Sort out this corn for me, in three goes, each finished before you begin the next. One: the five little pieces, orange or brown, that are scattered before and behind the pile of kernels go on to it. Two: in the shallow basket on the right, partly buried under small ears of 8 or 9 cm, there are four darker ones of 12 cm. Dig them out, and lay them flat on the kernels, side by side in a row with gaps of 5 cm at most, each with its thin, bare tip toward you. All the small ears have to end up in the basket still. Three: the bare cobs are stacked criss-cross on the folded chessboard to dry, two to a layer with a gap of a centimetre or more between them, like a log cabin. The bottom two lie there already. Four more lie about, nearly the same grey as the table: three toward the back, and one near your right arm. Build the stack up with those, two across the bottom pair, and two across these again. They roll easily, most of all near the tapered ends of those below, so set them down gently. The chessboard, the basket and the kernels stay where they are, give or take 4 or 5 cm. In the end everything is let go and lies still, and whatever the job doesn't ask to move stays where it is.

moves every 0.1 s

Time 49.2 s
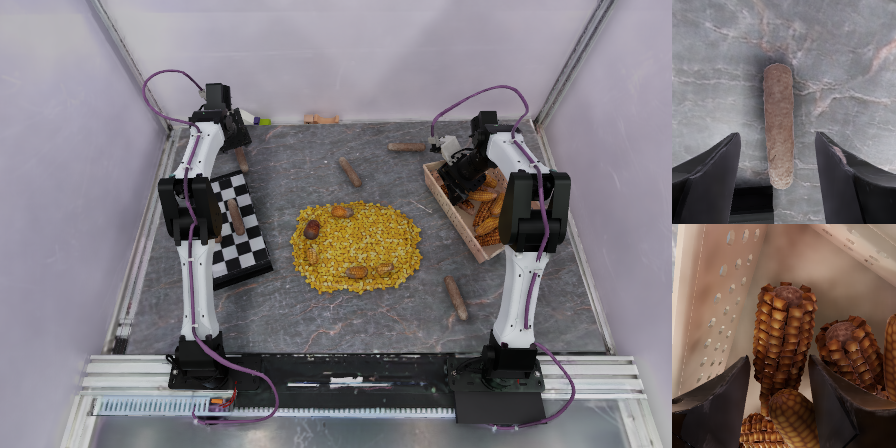C560 R574732403469594515571512570043 L421724447487580559594492533051

R499503502
R501501503
R502499503
R502499503
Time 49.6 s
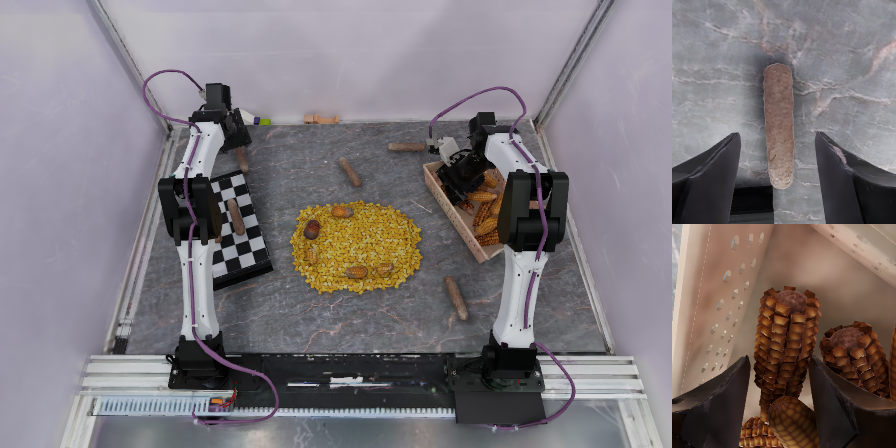C560 R573733403469594514570512571043 L421724447487580558594492533051

R502499503
R502499503
R502499503
R502499503
R502499503
R502499503
R501499502
R501499502
hold
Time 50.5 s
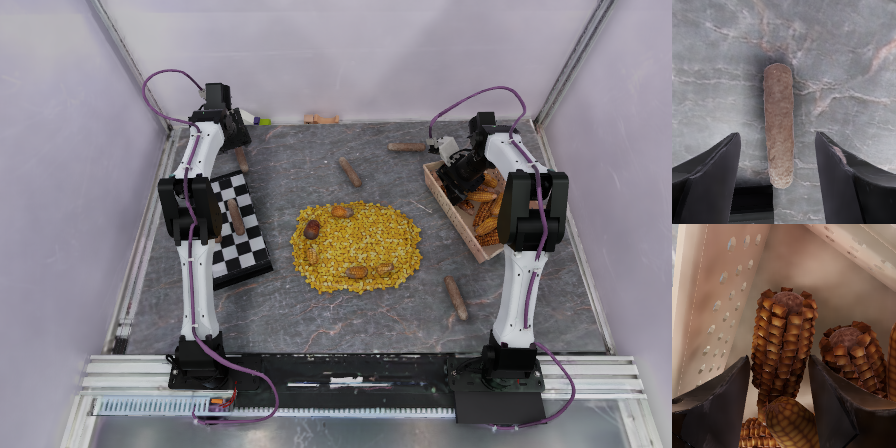C560 R573733403470594515570511571043 L421724447487580559594492533051

hold
L500503500
L500503499
L500503499
L500503499
R500499500500501500475 L500503499
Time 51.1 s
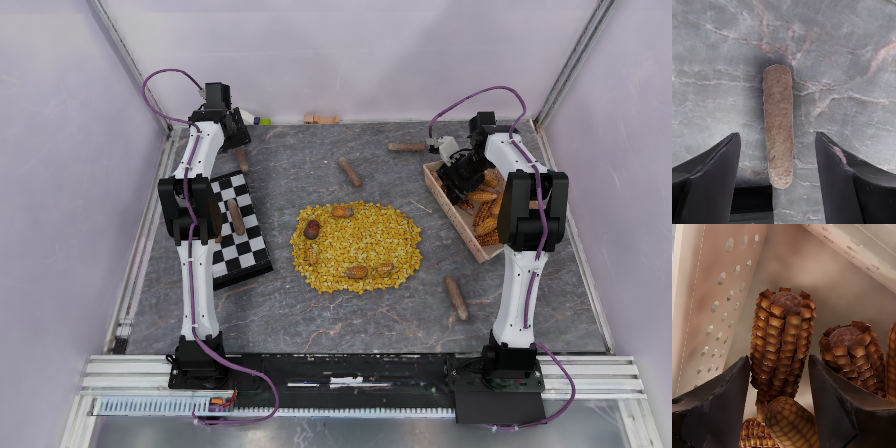C560 R573733404470594515570511571041 L421724447487580559594492533051

R500499500500501500475 L500503499
R500499500500500500480 L500503499
R500499500500500501480 L500503499
R500499500499500501480 L500503499
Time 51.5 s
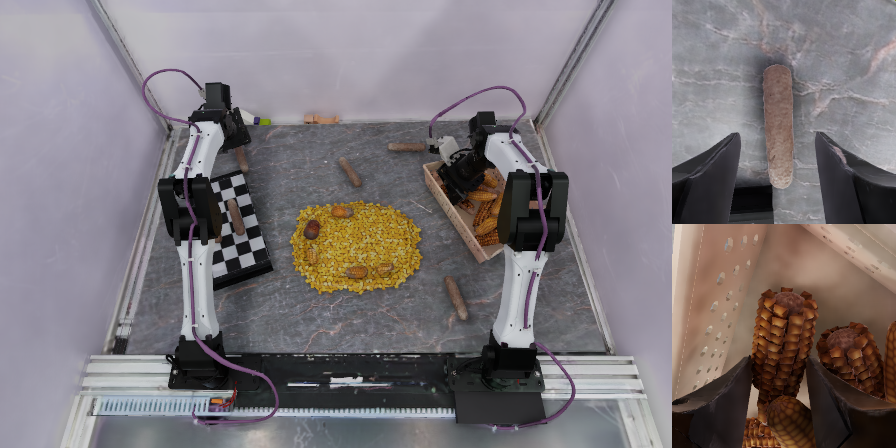C560 R573733404470594515570511571039 L421724447487580559594492533051

R500487499500501501490 L500503499
R499475499 L500502500
R499463496501501501490
R499452495
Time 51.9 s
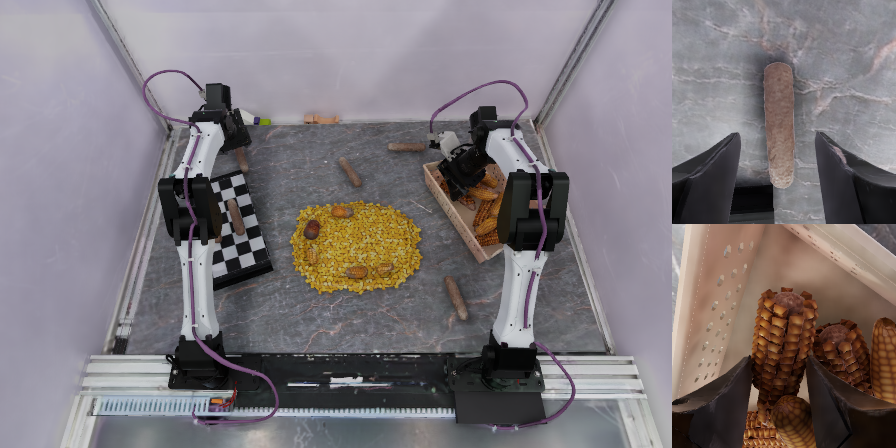C560 R573731405470594516570510571039 L421724447487580558594492533051

R499446492501503500490
R498438491502505500490
R495435489502508500490
R491432487502510500490
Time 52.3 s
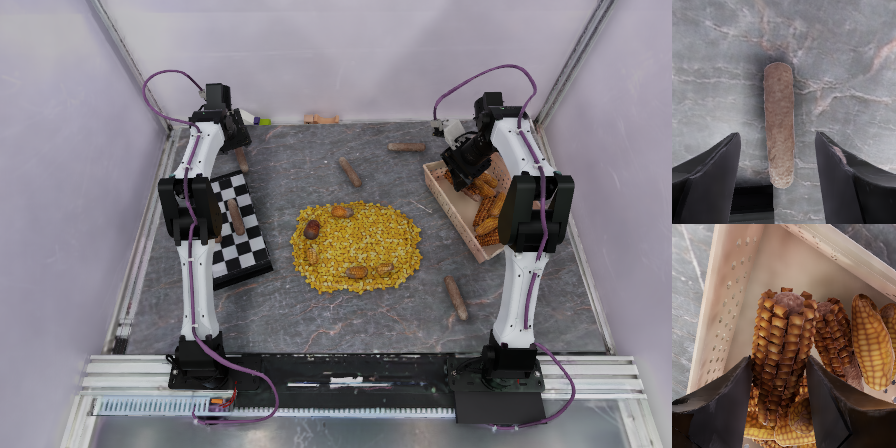C560 R574718406472594519573508568039 L421724447487580558594492533051

R482435484502511500490
R474441480501512500490
R464453476500512501490
R459462475500513501490
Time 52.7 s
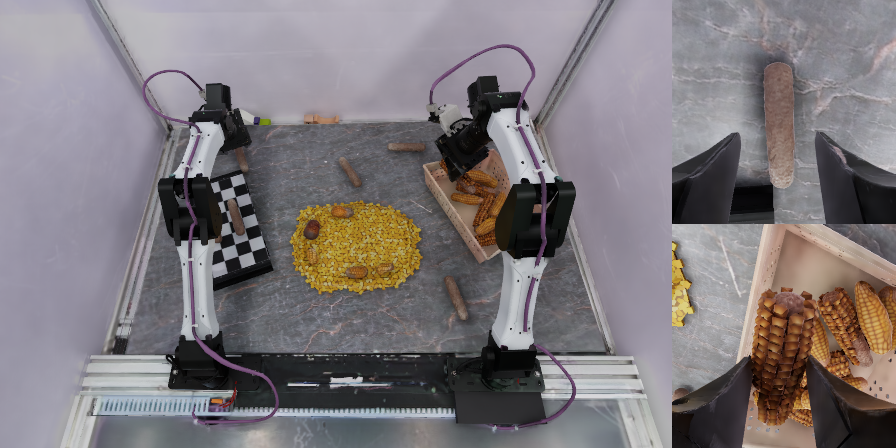C560 R568707405475594523578506563039 L421724447487580558594492533051

R458473475501514501490
R458483474501514501490
R459492477501515502490
R460496482502515502490
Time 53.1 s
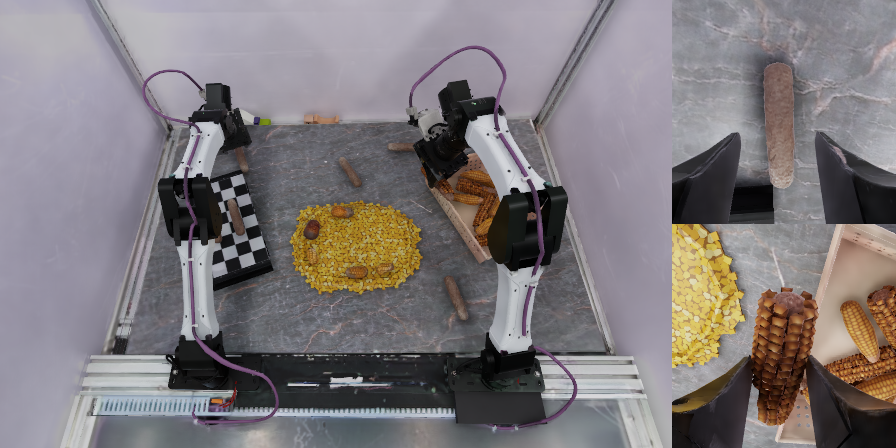C560 R555704398478595523583506555039 L421724447487580558594492533051

R460497485503515502490
R460497485504515502490
R459496485504515502490 L500502500
R459495486505515502490 L500502499
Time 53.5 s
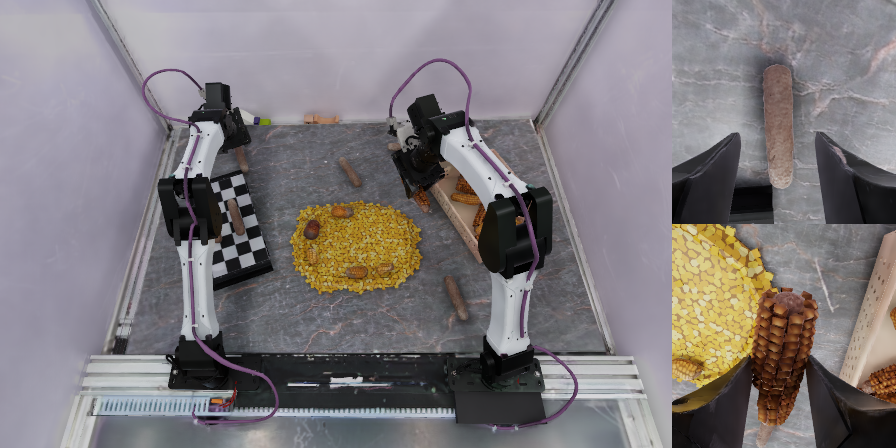C560 R540709393482595524589505546039 L421724447487580559594492533051

R460495487505516502490 L500502499
R461496486504516502490 L500502499
R462496485503516502490 L500502499
R462497485503516502490 L501503499
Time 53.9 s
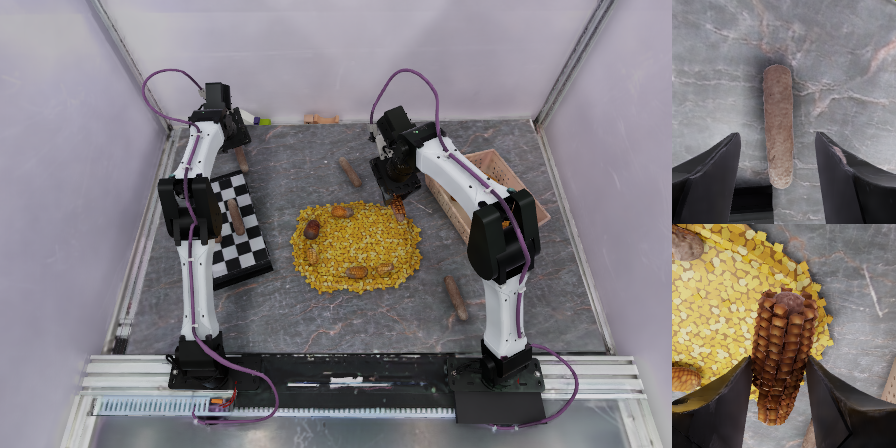C560 R527710389484595528593505536039 L421724447487580559594492533051

R462501485502516502490 L501502499
R462505485501515501490 L500503499
R462509485500515500490 L500503499
R462512486499516499490 L500503499
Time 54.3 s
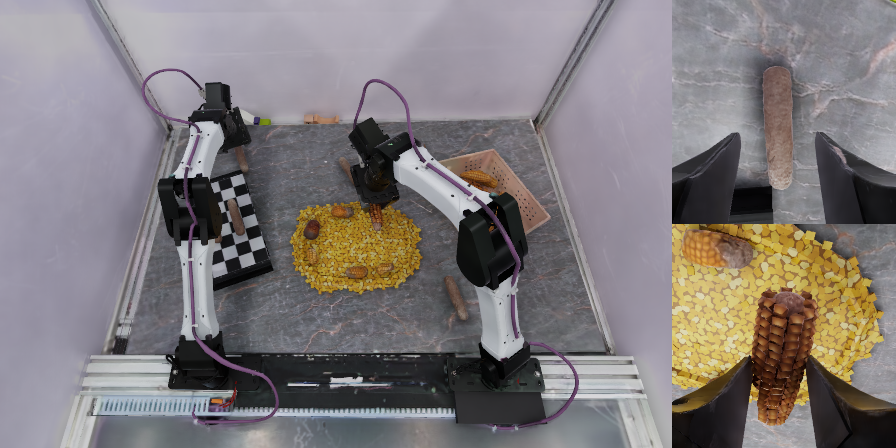C560 R514712384487595530596505527039 L421724447487579559594492532051

R461513488500516499490 L500503498
R462511487500516499490 L500503498
R465511486500516498490 L500503498
R467512486499516498490 L500502498
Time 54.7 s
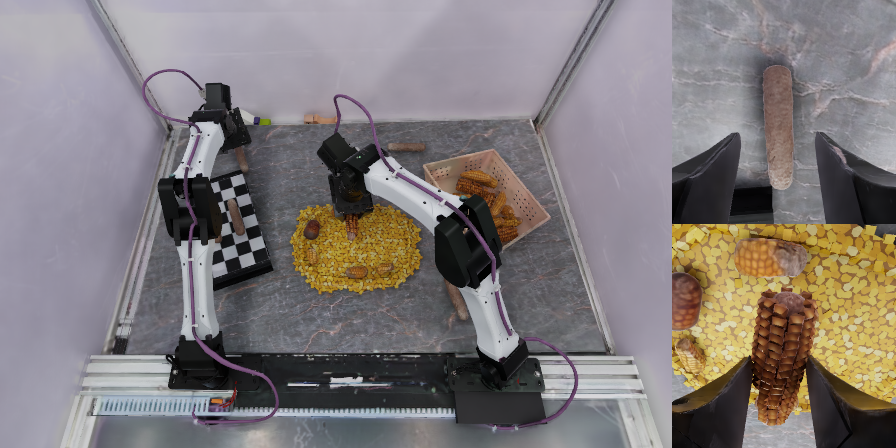C560 R501716381490594531599505516039 L421724447487580559594492533051

R471515487499515497490 L500501499
R478516487499514497490
R488512490499511497490
R494511492499510497490
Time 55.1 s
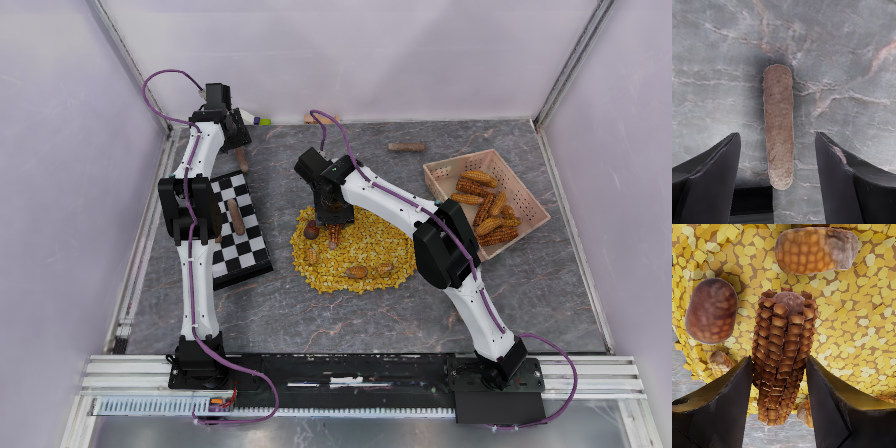C560 R492721378494595531600504508039 L421724447487580559594492533051

R497509495500509497490
R497510496501508497490
R499508495500506497490
R500508496500504497490
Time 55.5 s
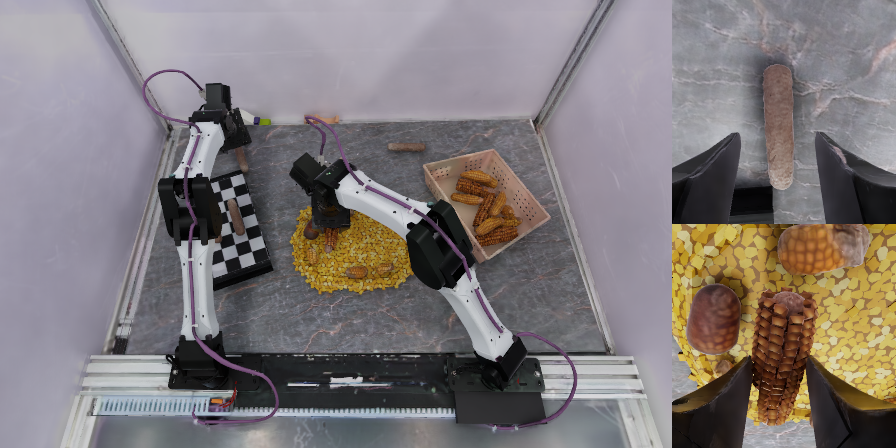C560 R490725377497595531600502502039 L421724447487580559594492533051

R501507497500504498490
R503507499501503498490
R502507499501503498490
R503509498501502498490
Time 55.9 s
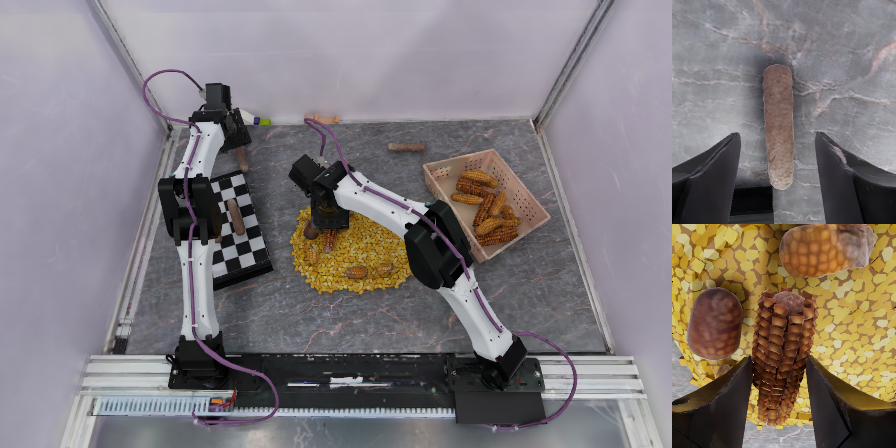C560 R490726377497595531600503501039 L421724447487580559594492533051

R504512497500502497490
R504512496500502497490
R505510496499502497490
R505508495499502497490
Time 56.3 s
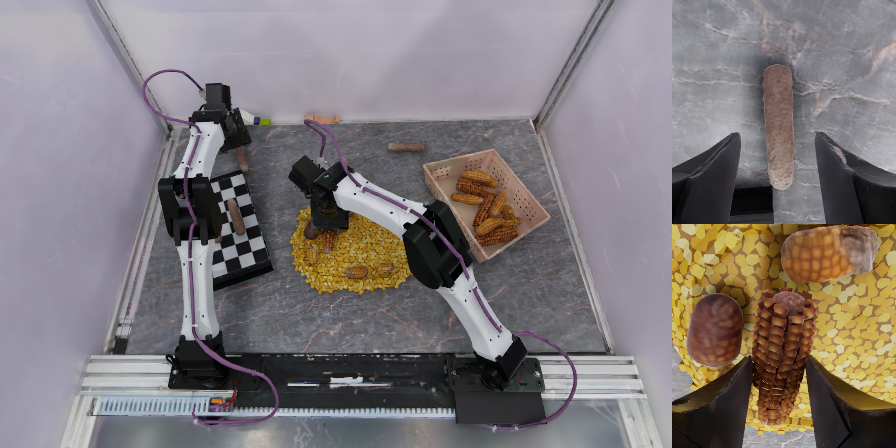C560 R490727378497595531600503500039 L421724447487580559594492533051

R505507495499502497490
R505507495500502497490
R505506495500501497490
R505506495500501497490
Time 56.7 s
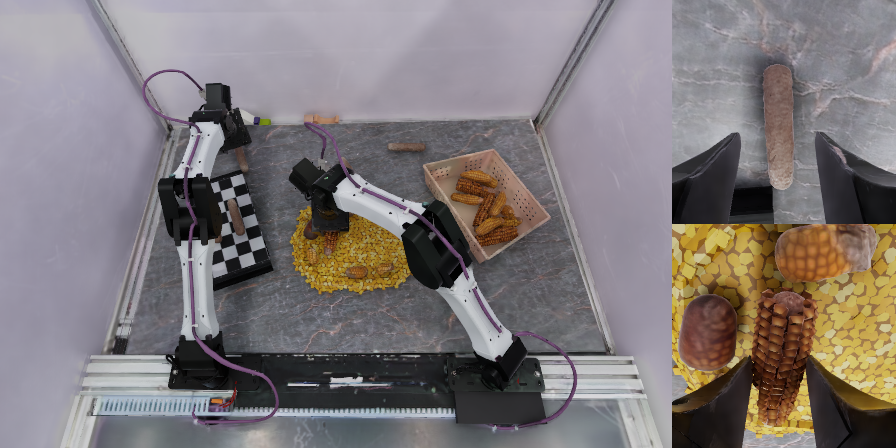C560 R491729377499595531600501499039 L421724447487580559594492533051

R502502497
hold
R501498500
R501498501
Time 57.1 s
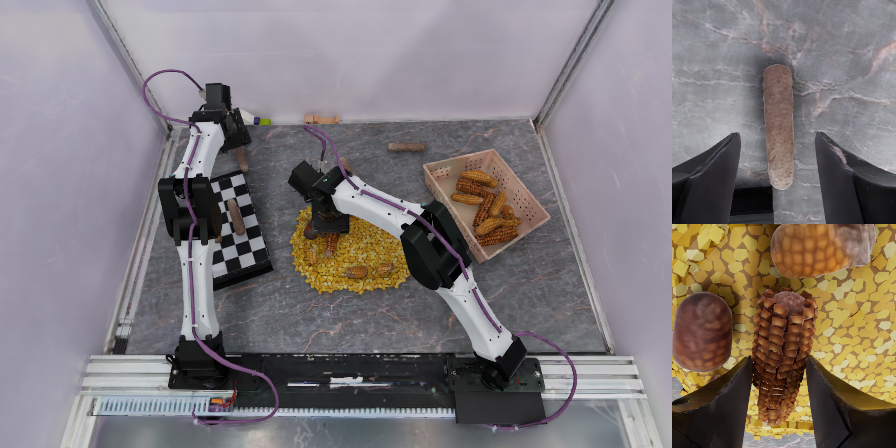C560 R491729376501595531600500499039 L421724447487580559594492533051

R501498500
R500498500
R500498500
R500498500
R500498500
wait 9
R500502500
R500506500
R500509500
R500511500
R499508502500500501514
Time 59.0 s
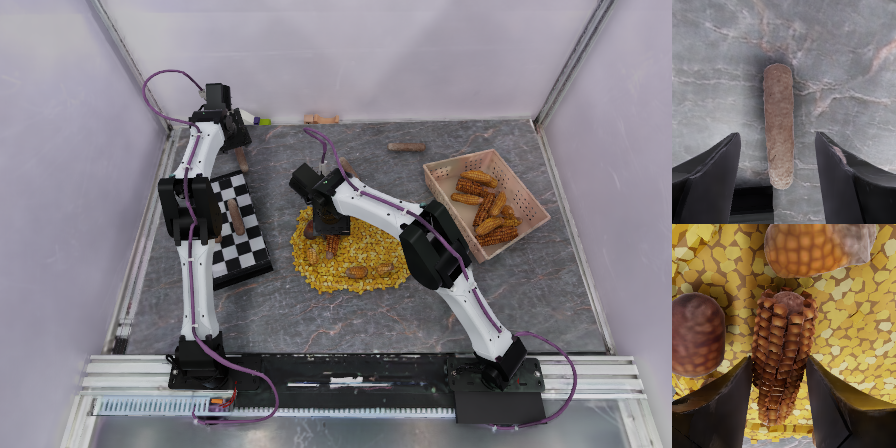C560 R491731376502595530600499499039 L421724447487580559594492533051

R498505503500500501513
R497503503500500501512
R498503502
R498503502
R498503502
R498503502
R498489502502500503500
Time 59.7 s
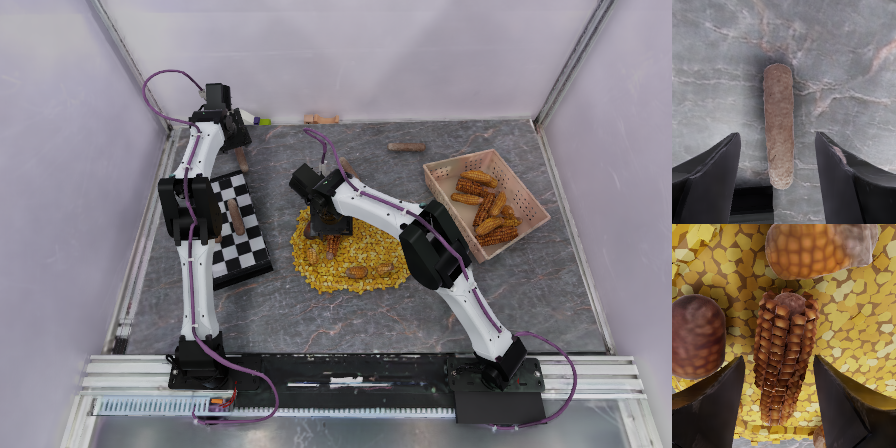C560 R491731376501595531600499499051 L421724447487580559594492533051

R498475502504499505500
R498461501506499507500
R499447501508498508500
R500437501508500508500
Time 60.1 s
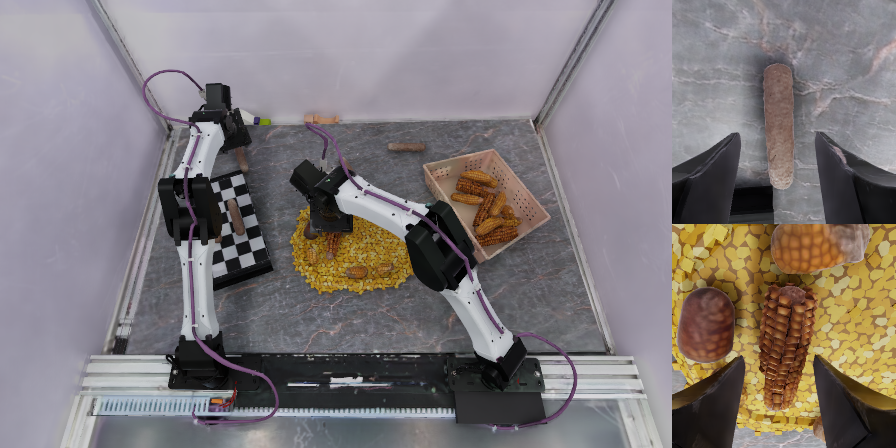C560 R491727376499594533600502499051 L421724447487580559594492533051

R502435501508501507500
R511441500505502504500
R519445500504504501500
R531451501502506499500
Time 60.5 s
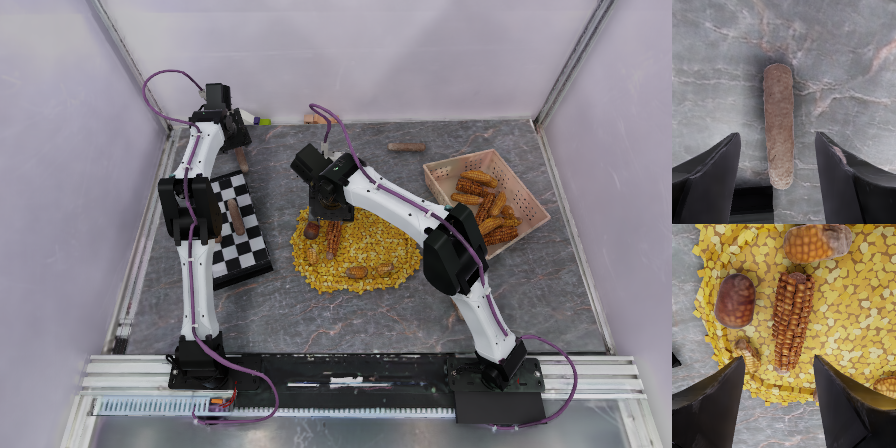C560 R490712377493592539600508499051 L421724447487580559594492533051

R539454503502507498500
R549463506502508497500
R554470507502508496500
R555479506502507495500
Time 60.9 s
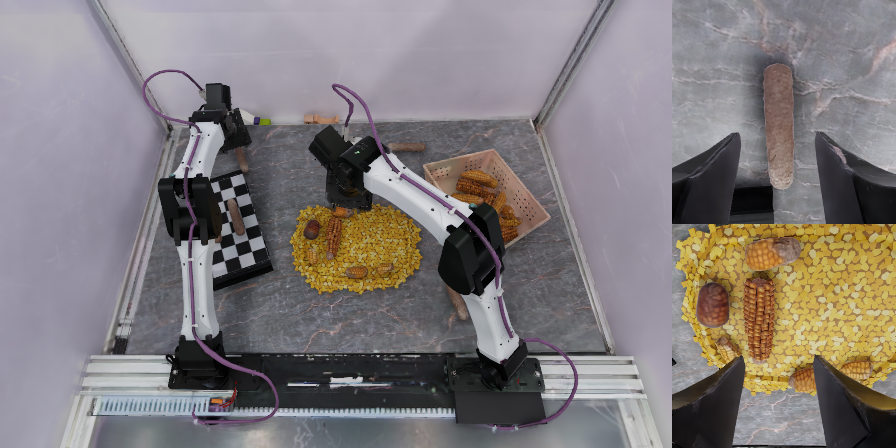C560 R503702380497592540599507491051 L421724447487580559594492533051

R556489503501506494500
R555495503501505493500
R553497504502505494500
R551495507503505495500
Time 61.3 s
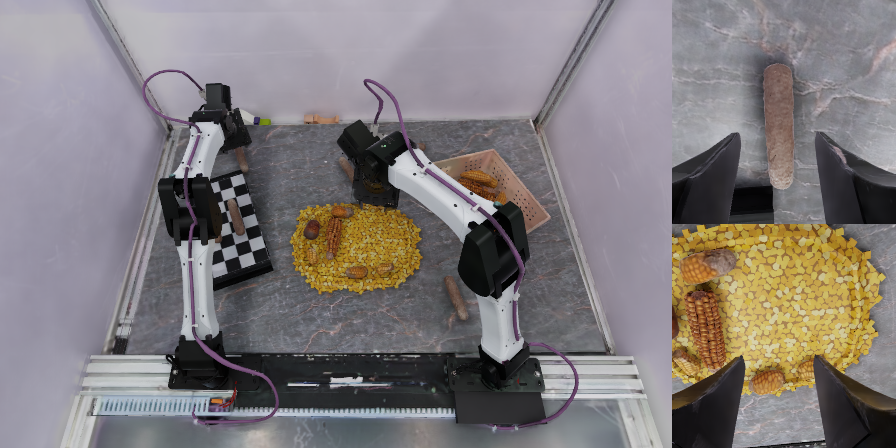C560 R519703380506592538599501483051 L421724447487580559594492533051

R550493508504504495500
R550492510505504495500
R550494509505504495500
R550495509505504494500
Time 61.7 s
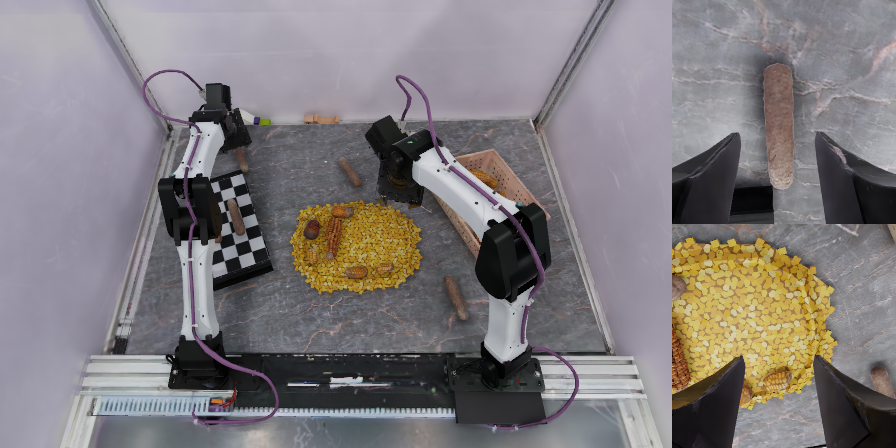C560 R533703383512592538597497477051 L421724447487580559594492533051

R550495509504504494500
R550495509504504494500
R550496508504504494500
R551496507504504493500
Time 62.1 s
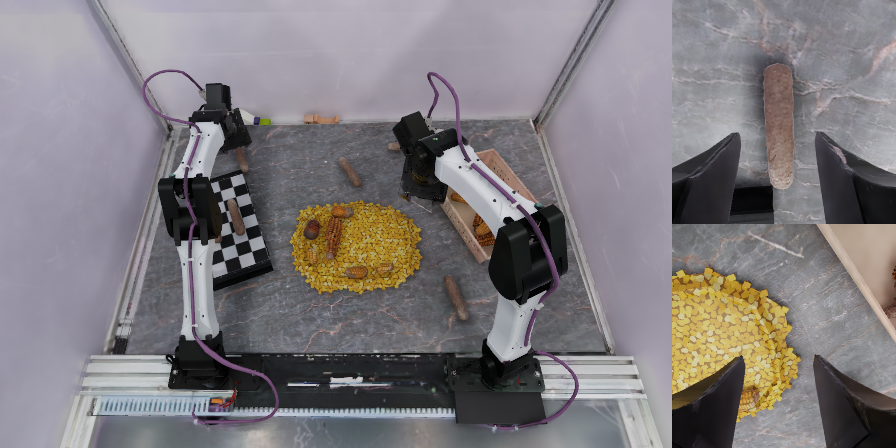C560 R548704385518591538595493470051 L421724447487580559594492533051

R550495507504504493500
R550495508505504493500
R550496508504504493500
R550497507504504493500
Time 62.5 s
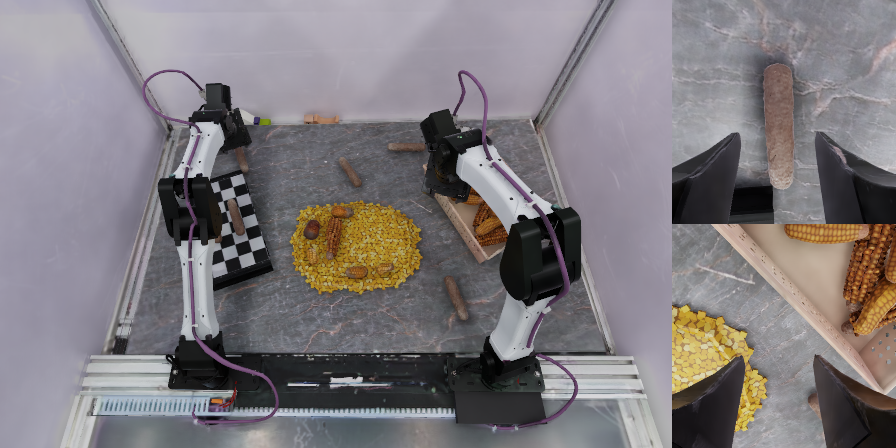C560 R560705387524589538593490465051 L421724447487580559594492533051

R550498508503504493500
R549502507502504493500
R549504507500504493500
R545512506498504493500
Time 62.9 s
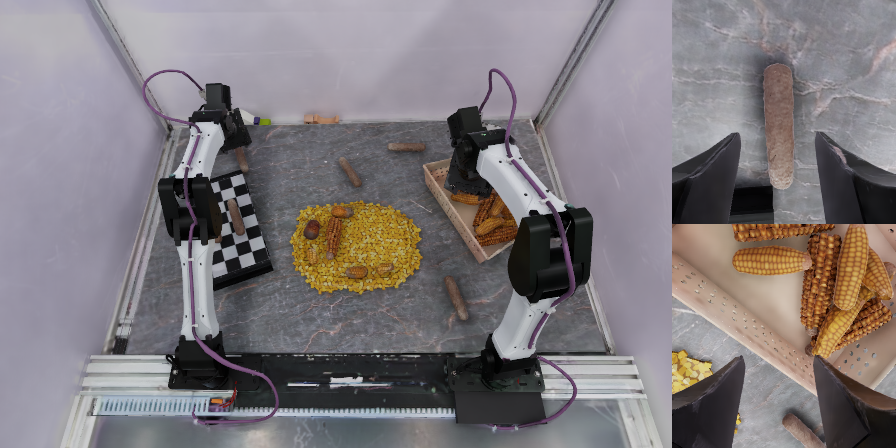C560 R575706390531588537590486459051 L421724447487580559594492533051

R540519505496504493500
R528521503495503494500
R519529500494502495500
R513529499494502496500
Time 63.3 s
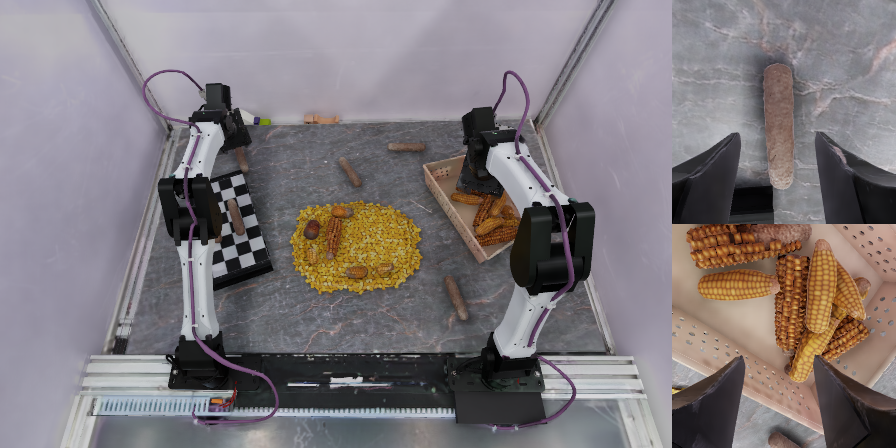C560 R584709392536587533587482455051 L421724447487580558594492533051

R511527499494502496500
R511525499495503496500
R510520498496502496500
R509517498497502497500
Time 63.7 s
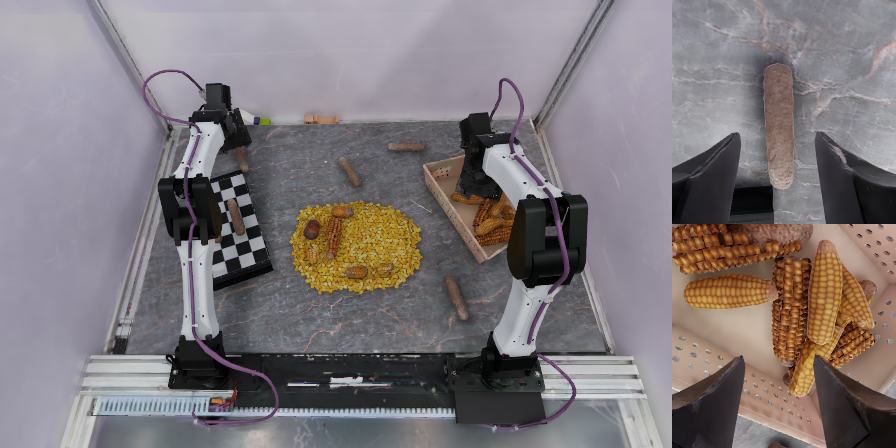C560 R585716392537588529586478455051 L421724447487580558594492533051

R508515498497503497500
R507517497496503497500
R507519496495503497500
R506518497496503497500
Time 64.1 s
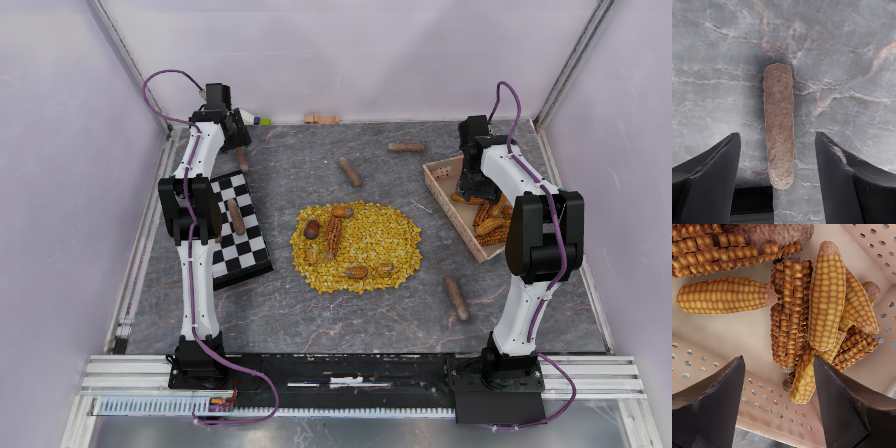C560 R586719392538588527586476455051 L421724447487580558594492533051

R505515497497504498500
R505511498498503498500
R505508498499503498500
R505506498499503498500
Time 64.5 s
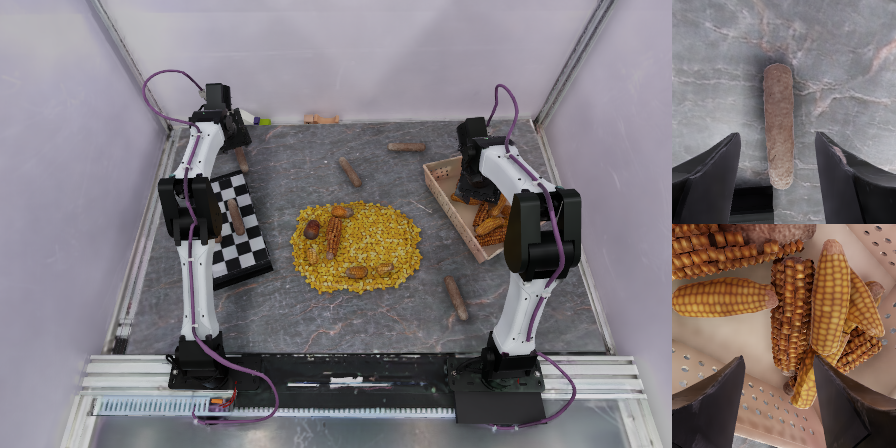C560 R586721392539589526585476454051 L421724447487580558594492533051

R505506498499503498500
R505506497499502498500
R504506497
R503505497
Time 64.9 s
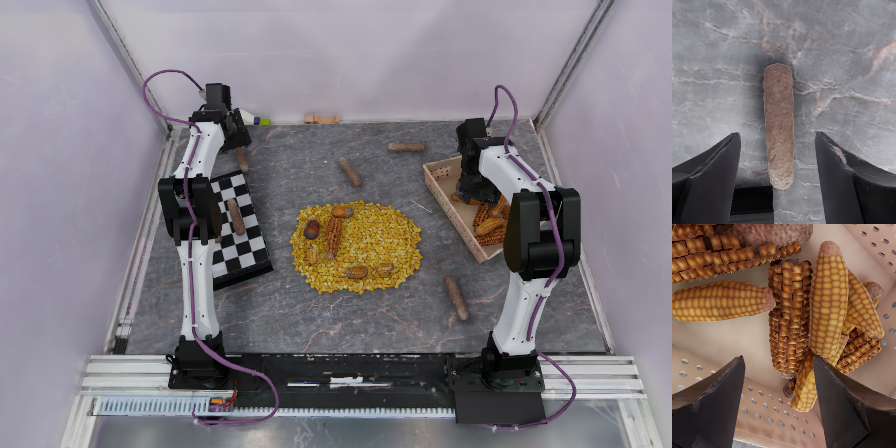C560 R587721392540588525585475453051 L421724447487580558594492533051

R503504497
R502503498
R501501499
hold
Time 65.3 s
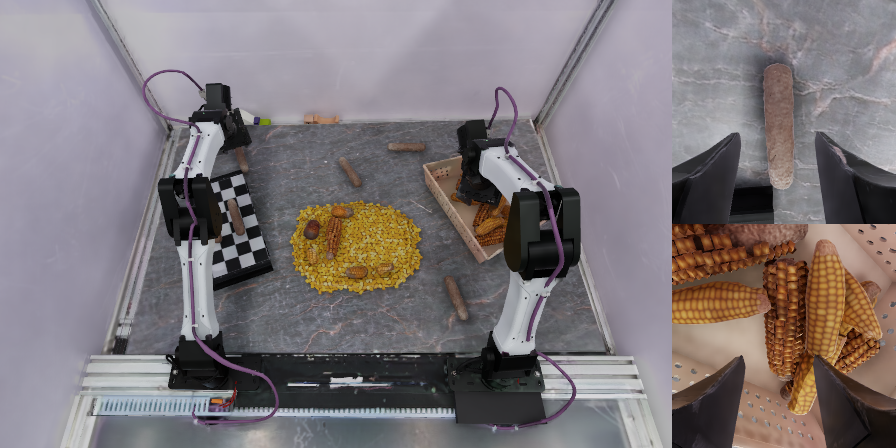C560 R587722391541588524584474453051 L421724447487580558594492533051

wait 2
R495499498
R491498496
R491498496
R494498496
R494497497
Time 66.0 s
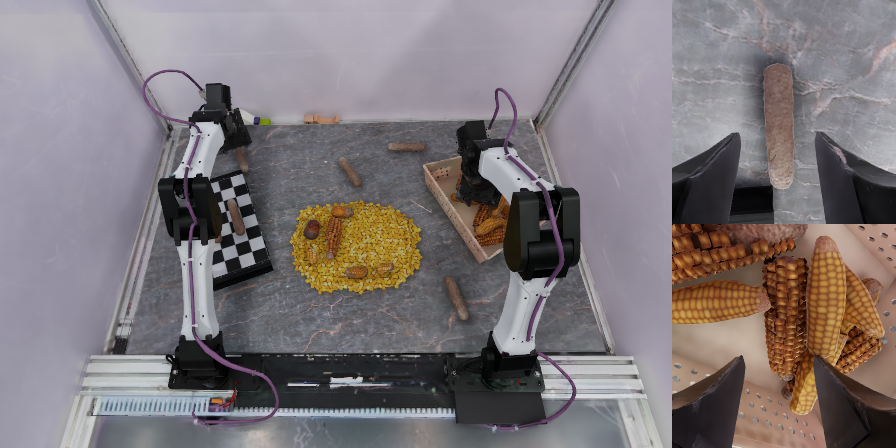C560 R587723391541588524583474451051 L421724447487580558594492533051

R494497497
R496503496498499500500
R497509494496500500500
R499515493495500501500
R501519492493500501500
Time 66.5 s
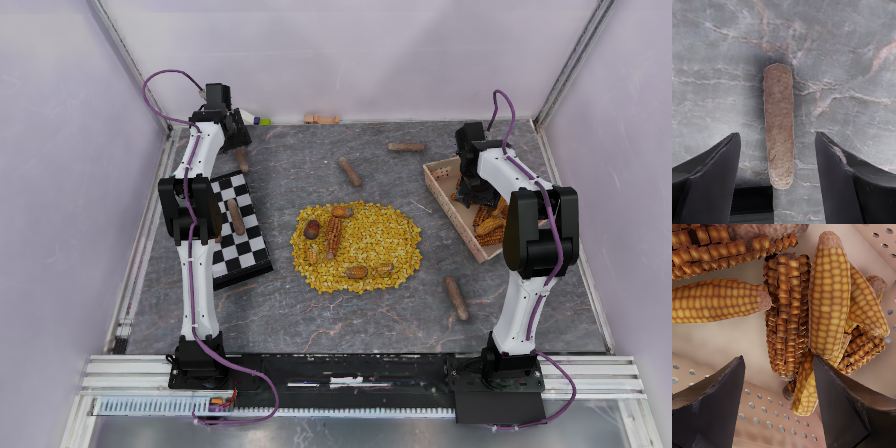C560 R587724390541588522583473452051 L421724447487580558594492533051

R501517493494500501500
R502516493494500501500
R501513494495500501500
R501512495496500502500
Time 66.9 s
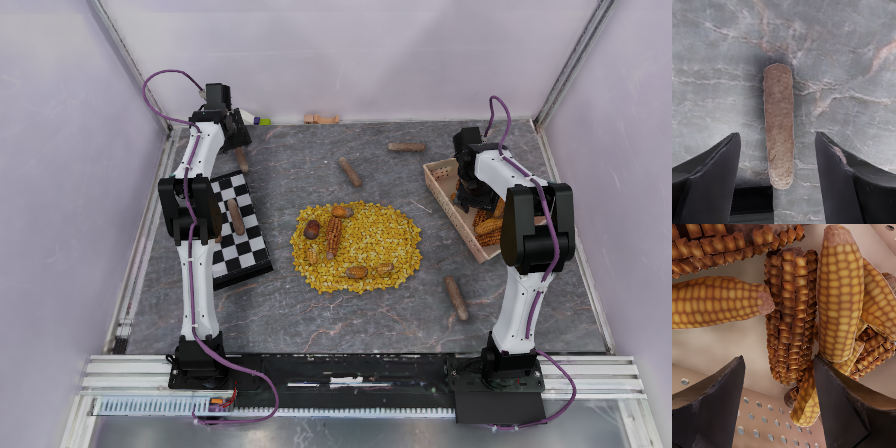C560 R587728389542589519583471453051 L421724447487580558594492533051

R501512494495500502500
R502512494495501502500
R503513493494501502500
R503513492494501502500
